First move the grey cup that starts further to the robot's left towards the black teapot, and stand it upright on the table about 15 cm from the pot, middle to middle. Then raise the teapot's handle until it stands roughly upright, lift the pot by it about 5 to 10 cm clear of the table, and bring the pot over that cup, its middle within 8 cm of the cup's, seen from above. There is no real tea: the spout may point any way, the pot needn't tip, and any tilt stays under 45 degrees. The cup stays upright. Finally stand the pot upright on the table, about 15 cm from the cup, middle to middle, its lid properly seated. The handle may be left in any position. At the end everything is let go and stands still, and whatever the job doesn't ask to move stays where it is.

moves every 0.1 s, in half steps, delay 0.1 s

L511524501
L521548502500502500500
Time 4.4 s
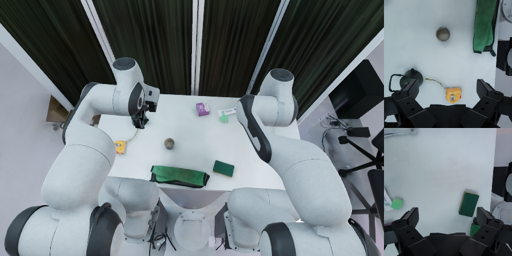C561 R571710363501600499494499400085e564624246 L451708373501600501491501400085e439624254

L534576504500504500500
L543598504498506499500
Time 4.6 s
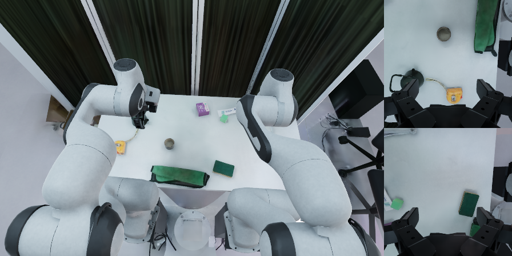C561 R571710363501600499494499400085e564624246 L451711374500600502490502400085e439624255

L550608503496506498500
L540584500
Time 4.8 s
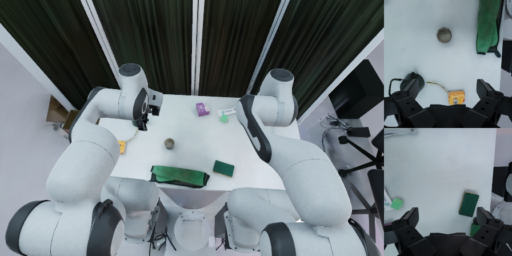C561 R571710363501600499494499400085e564624246 L454718374500600502488502401085e439623258

L540582500
L544582502498500499500
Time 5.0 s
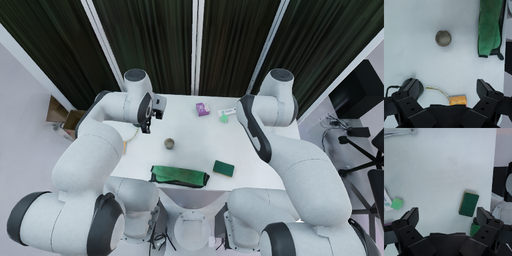C561 R571710363501600499494499400085e564624246 L456722374500600501486501401085e439621261

L548592502498502499500
L543580499
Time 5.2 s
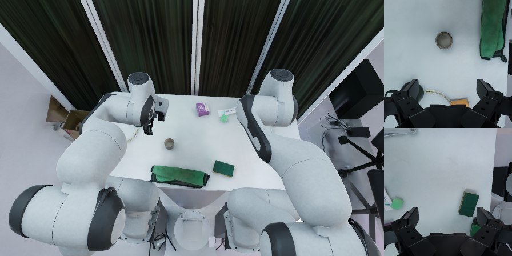C561 R571710363501600499494499400085e564624246 L458728375500600501485501401085e440620265

L544584498
L545588500499502497500
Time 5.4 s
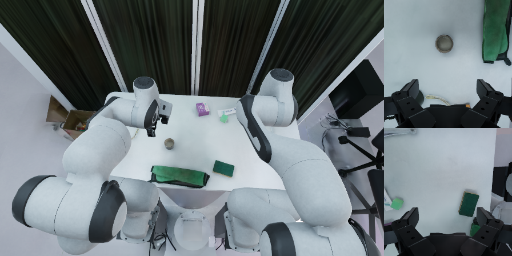C561 R571710363501600499494499400085e564624246 L460732375500600501484501401085e440619268

L547598501
L539584498
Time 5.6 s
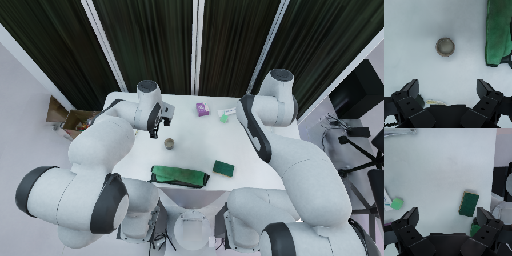C561 R571710363501600499494499400085e564624246 L463737376500600502483502401085e441618273

L540586496496500498500
L539584498
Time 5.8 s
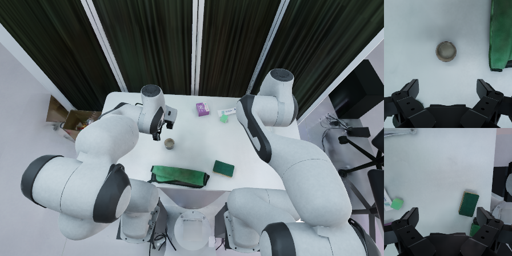C561 R571710363501600499494499400085e564624246 L465743376500600502482502402085e442617278

L538582499496500498500
L536576496
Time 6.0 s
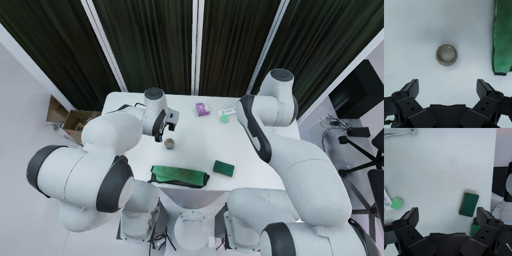C561 R571710363501600499494499400085e564624246 L467748376500600502481502402085e443616283

L530562495
L526552497
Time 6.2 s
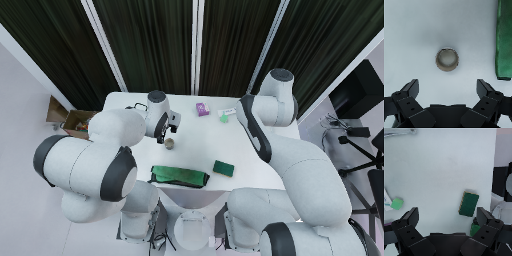C561 R571710363501600499494499400085e564624246 L469753376500600501480501402085e444616289

L523544498498498499500
L521538499
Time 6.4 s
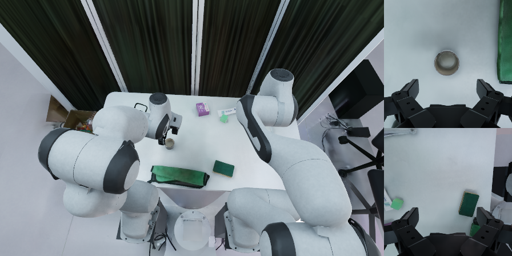C561 R571710363501600499494499400085e564624246 L470757376500600501480501402085e445616293

L519534498
L518532500
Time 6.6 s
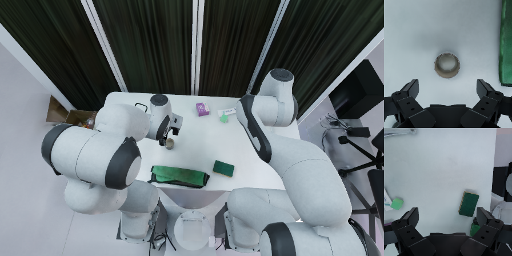C561 R571710363501600499494499400085e564624246 L471758376500600501480501402085e446616295

L518532500
L518530500498500499500
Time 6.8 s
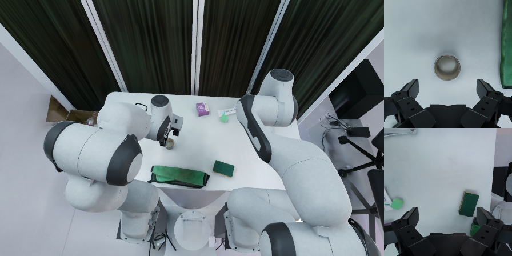C561 R571710363501600499494499400085e564624246 L471760376500600501480501402085e446616297

L515528501
L513522500
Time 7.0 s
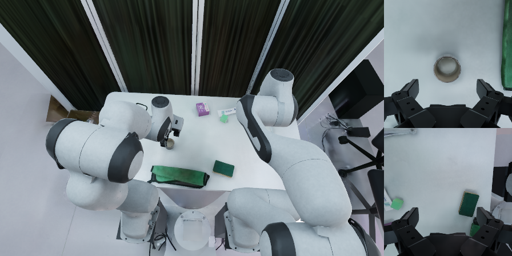C561 R571710363501600499494499400085e564624246 L472762376500600500480501402085e447616299

L513518502
L513514502
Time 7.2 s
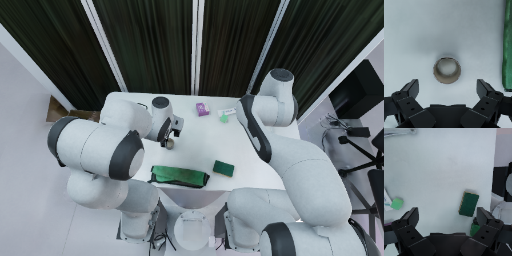C561 R571710363501600499494499400085e564624246 L472762376500600500480500402085e447616300

L511512501
L511510501
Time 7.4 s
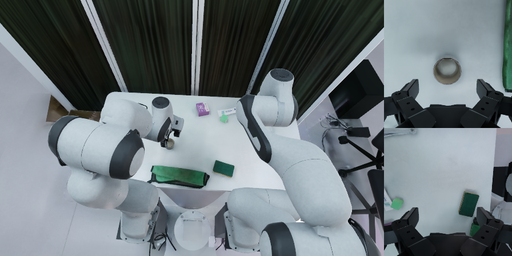C561 R571710363501600499494499400085e564624246 L472763376501600500480500402085e447616300

L511510501
L509508500
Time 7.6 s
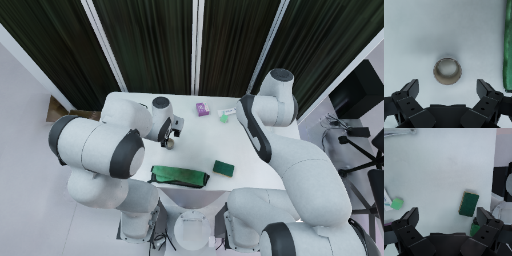C561 R571710363501600499494499400085e564624246 L472763376501600500480500402085e447616301

L507506499
L504504500
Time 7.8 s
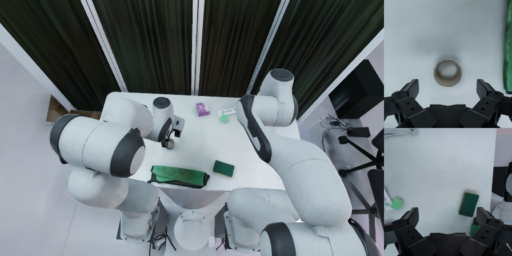C561 R571710363501600499494499400085e564624246 L473764376501600500480500402085e447617302

hold
hold
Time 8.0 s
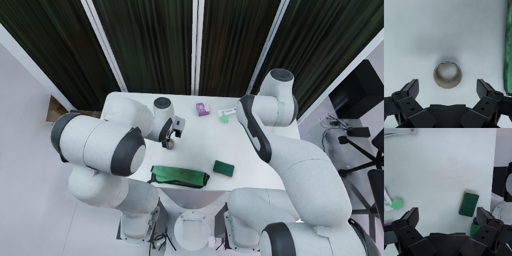C561 R571710363501600499494499400085e564624246 L474764376501600500480500402085e447617302

hold
hold
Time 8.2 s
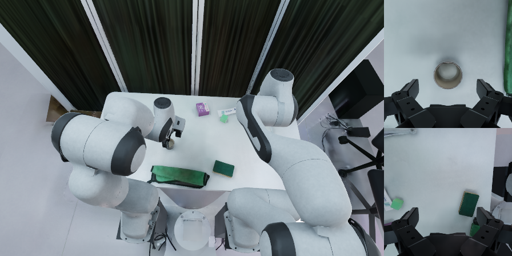C561 R571710363501600499494499400085e564624246 L474764376501600500480500402085e448617303

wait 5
L496518500
L496538500
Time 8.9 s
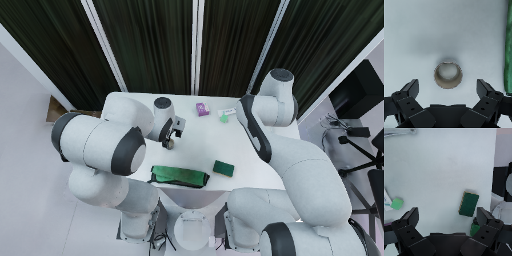C561 R571710363501600499494499400085e564624246 L474764376501600500480500402085e448617303

L496556498
L494564495
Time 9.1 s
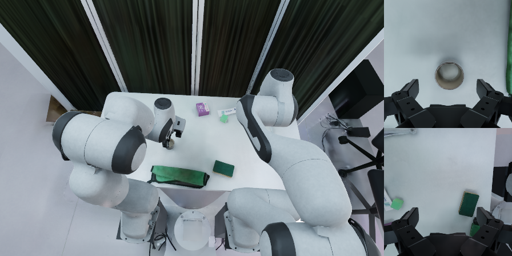C561 R571710363501600499494499400085e564624246 L474766377500600501480501402085e448617306

L492564494
L490554497
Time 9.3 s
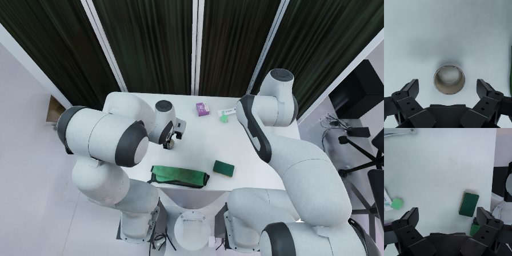C561 R571710363501600499494499400085e564624246 L474770376500600501480501402085e449618309

L491544500
L491534504
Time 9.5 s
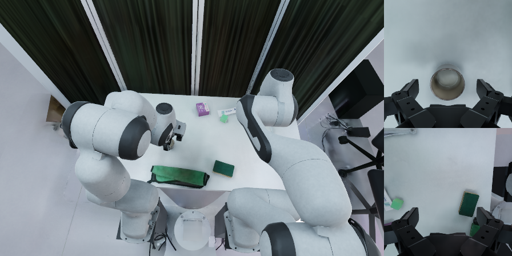C561 R571710363501600499494499400085e564624246 L474774375500600500479500402085e450620314

L493530505
L492526507
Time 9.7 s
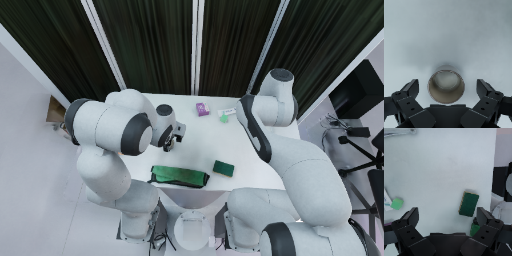C561 R571710363501600499494499400085e564624246 L474776375500600500480500402085e450620316

L492526507
L493526505
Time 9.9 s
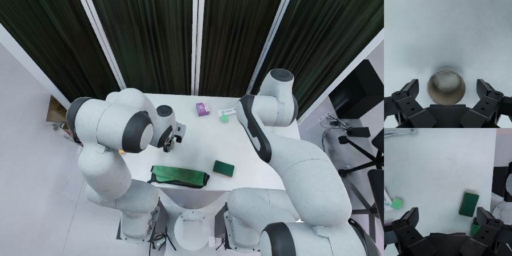C561 R571710363501600499494499400085e564624246 L474777375500600500480500402085e450621318

L495522506
L495516504
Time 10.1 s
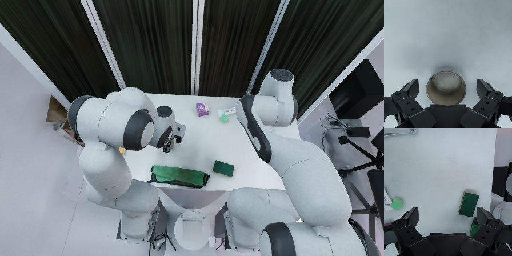C561 R571710363501600499494499400085e564624246 L474778375500600500480500402085e450621319

L497510505
L497508505500500500460
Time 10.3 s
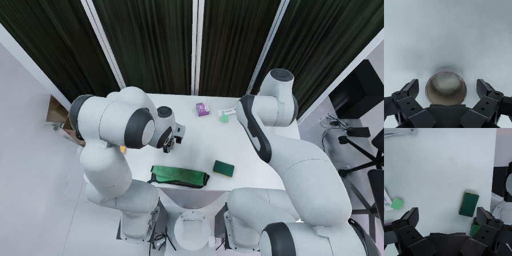C561 R571710363501600499494499400085e564624246 L473779375501600500480500402085e450622321

L497506505500500500460
L495506504500498500460
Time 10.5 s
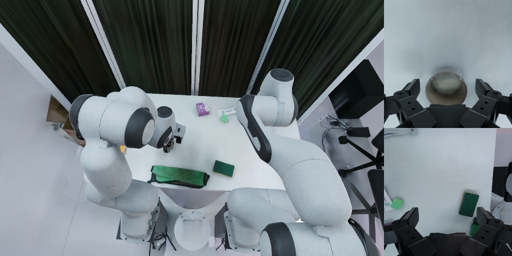C561 R571710363501600499494499400085e564624246 L474779375501600500480500402073e450622321

L495504504499498502460
L498504504499500502460
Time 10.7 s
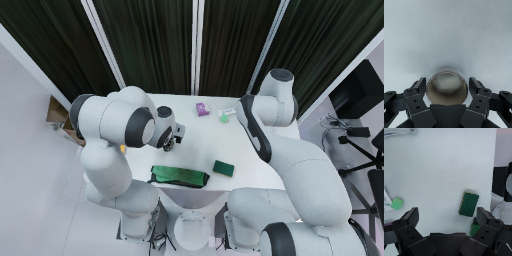C561 R571710363501600499494499400085e564624246 L473780376500600500480500402059e450622321

L502502501500500500460
L501502498500500500460
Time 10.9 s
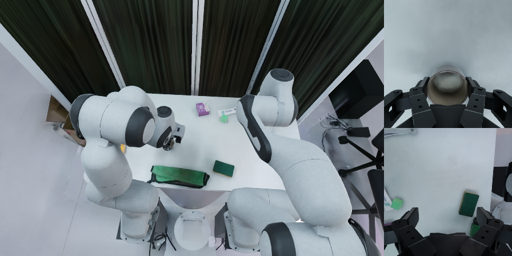C561 R571710363501600499494499400085e564624246 L473780376500600500480500402053e450622322

L501502498500500500460
L501502498500500500460
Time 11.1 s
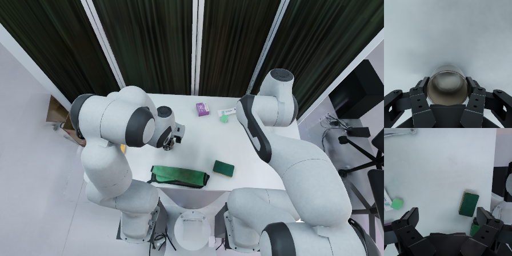C561 R571710363501600499494499400085e564624246 L473780376500600500480500402053e450622322

hold
hold
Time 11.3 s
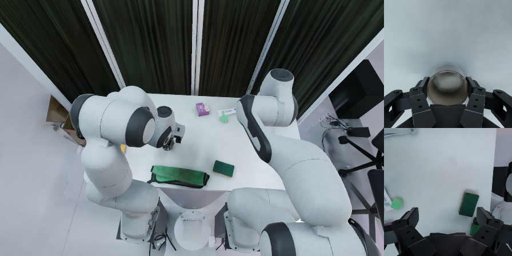C561 R571710363501600499494499400085e564624246 L473780376500600500480500402053e450622322

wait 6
L501478498
L500454500
L479432519
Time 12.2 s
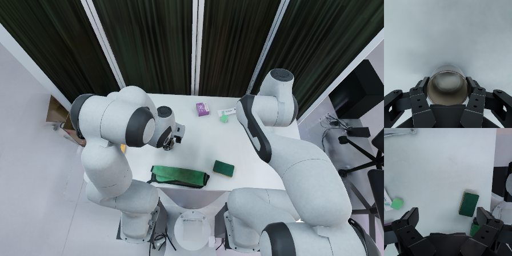C561 R571710363501600499494499400085e564624246 L473780376500600500480500402053e450622321

L457414536
L433422556
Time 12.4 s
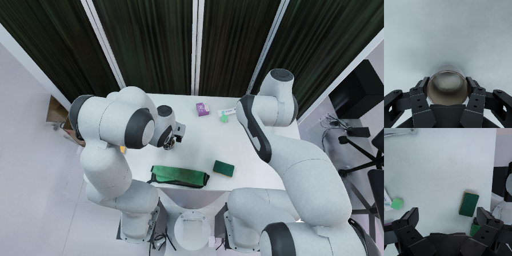C561 R571710363501600499494499400085e564624246 L473777377500600500481500402053e450621319

L418438564
L415458562
